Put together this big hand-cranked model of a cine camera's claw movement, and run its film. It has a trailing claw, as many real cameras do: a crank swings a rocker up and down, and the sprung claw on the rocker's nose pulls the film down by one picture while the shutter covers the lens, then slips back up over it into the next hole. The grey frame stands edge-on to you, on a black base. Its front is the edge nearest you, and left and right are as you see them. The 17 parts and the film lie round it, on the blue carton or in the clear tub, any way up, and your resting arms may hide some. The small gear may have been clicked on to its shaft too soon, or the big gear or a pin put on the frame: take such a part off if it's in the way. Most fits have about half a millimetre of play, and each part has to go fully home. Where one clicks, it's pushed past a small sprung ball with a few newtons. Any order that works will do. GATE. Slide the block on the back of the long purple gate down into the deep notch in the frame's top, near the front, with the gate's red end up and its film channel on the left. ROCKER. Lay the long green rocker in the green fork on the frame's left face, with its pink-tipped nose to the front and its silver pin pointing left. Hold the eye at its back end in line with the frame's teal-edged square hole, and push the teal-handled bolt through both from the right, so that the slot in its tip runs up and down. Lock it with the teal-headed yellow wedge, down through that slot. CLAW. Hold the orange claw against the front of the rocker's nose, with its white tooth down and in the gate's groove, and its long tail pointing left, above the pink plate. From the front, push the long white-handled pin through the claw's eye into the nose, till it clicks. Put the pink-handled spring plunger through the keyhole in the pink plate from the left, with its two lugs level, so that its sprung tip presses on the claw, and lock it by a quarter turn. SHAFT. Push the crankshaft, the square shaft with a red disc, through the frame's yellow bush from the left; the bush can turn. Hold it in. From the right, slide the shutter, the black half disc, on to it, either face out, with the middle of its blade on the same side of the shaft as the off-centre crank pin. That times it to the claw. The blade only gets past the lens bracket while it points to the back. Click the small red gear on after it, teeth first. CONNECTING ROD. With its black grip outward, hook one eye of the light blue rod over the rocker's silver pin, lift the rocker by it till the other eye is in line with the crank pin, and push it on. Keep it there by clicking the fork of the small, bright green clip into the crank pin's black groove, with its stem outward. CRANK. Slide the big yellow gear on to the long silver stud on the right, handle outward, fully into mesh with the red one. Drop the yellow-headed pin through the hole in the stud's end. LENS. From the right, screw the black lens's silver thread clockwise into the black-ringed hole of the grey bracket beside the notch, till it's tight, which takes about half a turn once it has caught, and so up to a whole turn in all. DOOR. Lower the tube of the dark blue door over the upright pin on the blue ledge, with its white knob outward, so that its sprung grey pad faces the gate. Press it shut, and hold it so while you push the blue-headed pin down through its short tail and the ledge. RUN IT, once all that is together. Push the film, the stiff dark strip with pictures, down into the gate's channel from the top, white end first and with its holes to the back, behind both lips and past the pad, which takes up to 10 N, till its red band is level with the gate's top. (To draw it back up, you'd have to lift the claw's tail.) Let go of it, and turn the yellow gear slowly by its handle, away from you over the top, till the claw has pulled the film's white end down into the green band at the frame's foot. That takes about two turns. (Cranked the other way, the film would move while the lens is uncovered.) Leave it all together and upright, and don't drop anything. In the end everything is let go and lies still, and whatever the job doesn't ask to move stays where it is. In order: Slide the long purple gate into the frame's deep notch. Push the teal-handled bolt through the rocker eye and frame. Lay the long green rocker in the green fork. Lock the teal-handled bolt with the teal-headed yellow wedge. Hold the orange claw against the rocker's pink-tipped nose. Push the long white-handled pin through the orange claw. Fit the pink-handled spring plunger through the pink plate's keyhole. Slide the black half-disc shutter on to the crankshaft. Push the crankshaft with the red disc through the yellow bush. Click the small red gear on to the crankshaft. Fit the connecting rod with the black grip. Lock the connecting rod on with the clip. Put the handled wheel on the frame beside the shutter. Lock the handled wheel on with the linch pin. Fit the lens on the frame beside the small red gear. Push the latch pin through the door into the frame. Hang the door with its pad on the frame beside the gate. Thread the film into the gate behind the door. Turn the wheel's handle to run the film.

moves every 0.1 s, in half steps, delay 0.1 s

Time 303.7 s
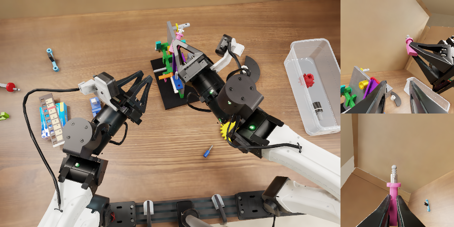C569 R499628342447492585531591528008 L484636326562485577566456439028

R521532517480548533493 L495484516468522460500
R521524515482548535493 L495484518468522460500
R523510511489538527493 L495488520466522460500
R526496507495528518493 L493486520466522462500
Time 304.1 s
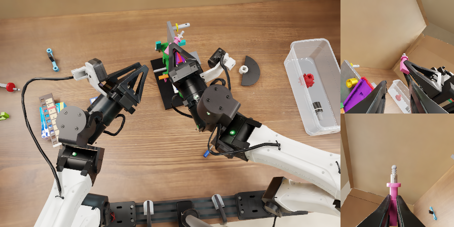C569 R498634344464495593523596514008 L482633331565484574550435443028

R526484505499518512493 L491488520466520462500
R518482501502512508493 L493482518468520462500
R514484499502508506493 L497490512466520462500
R510484499502506506493 L499496510466520462500
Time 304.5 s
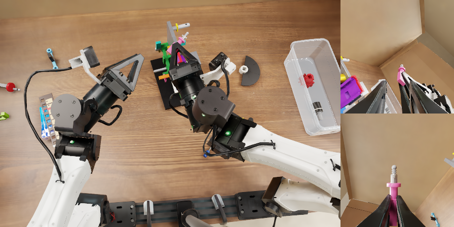C569 R501634345470495595520597512008 L480631336567482572530418452028

R508486498502504504493 L510502499466520460500
R506488498 L520508493464518460500
R504492498 L525516487464518460500
R502492498 L529526485462516462500
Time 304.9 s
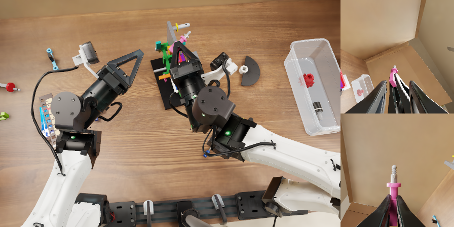C569 R501633345473494596519597511008 L482628335570478568508408461028

R502494498 L525540487458512462500
R500494498 L525550489456510462500
R500496498 L520538501466506470500
L515530511475502481500
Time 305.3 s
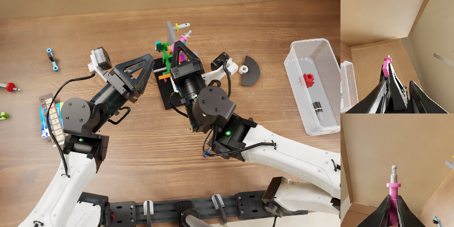C569 R501632345473494596519598512008 L487630333572475565487404477028

L511530517481498489500
L511524517486498493500
L509516515490498495500
L511512515494498498500
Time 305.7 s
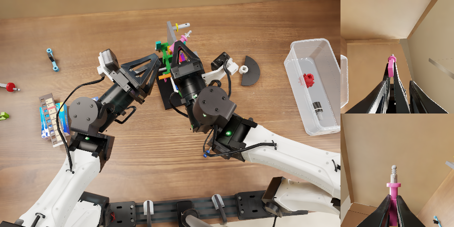C569 R502632345473493596518598512008 L489633335571476566482403485028

L511506513496498498500
L509500513
L504496508
L500496506
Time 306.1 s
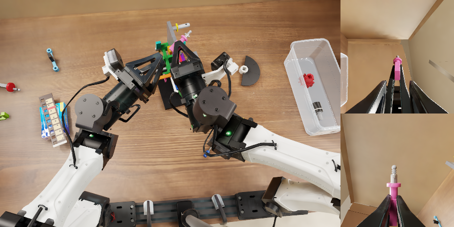C569 R502632345473493596518598512008 L491634336571477567480403488028

L498498504
hold
hold
L506498508500496500500
L513496515
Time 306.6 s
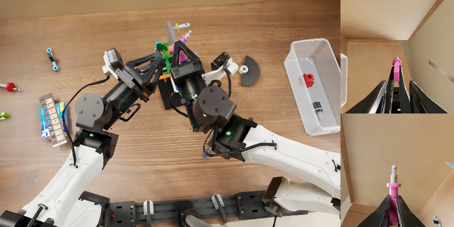C569 R502632344473493596518598512008 L491633337570477567480403488028

L511498513
L509498515
L507496512
L509494513
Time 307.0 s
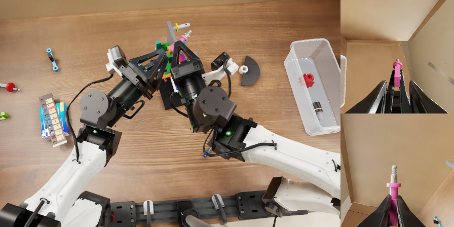C569 R502632344473493596518598512008 L494633339570477568479403489028

L509496513
L511496513
L511498515
L507498510
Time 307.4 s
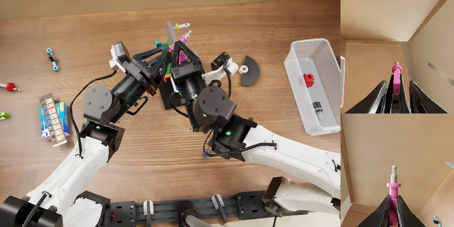C569 R502632344473493596518598512008 L495632341570477568479403489028

L504500506
hold
hold
hold
